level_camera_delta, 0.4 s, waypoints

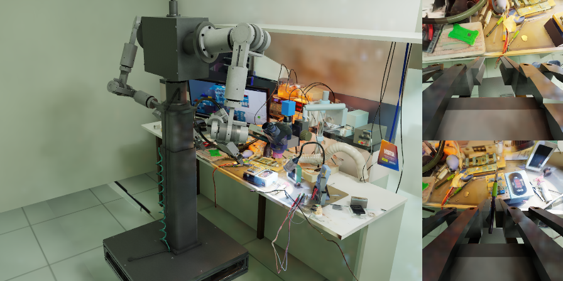R 150 775 1805, 46 75 48, 66 7 -75, 7. L -56 778 2022, 49 82 29, 51 0 -86, 27. Base. Camera 907, 0 34 94, 100 0 0

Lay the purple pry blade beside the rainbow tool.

R486495528502497499494 L500500500500500500502 B500500500
